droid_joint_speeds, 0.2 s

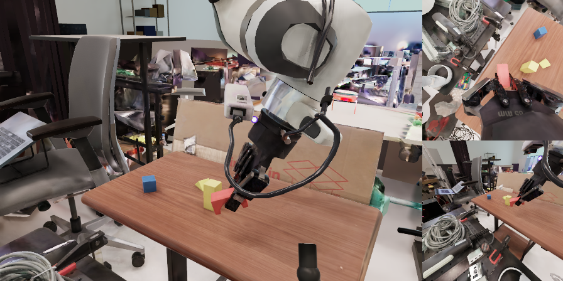R joints -3 21 -13 -118 24 116 23, 488 -64 87, -25 39 -89, 82 57 2, 30. Camera 91 -318 369, 75 57 -34, 61 -80 0

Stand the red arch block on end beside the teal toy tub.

[0.34, -0.28, 0.09, -0.27, -0.35, 0.52, 0.36, 1.00]
